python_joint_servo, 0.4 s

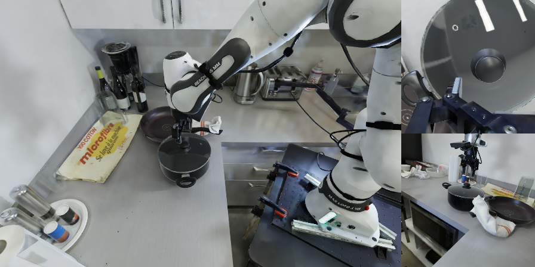R joints 8 20 -4 -118 0 138 -7, 588 45 210, 0 -1 -100, -20 98 0, 89. Camera 225 505 760, 38 -63 -68, -86 -52 0
arm.servo_j([0.142, 0.341, -0.068, -2.061, 0.004, 2.404, -0.121])
arm.gripper.move(0.089)

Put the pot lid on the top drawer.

arm.servo_j([0.134, 0.439, -0.064, -2.065, 0.014, 2.508, -0.131])
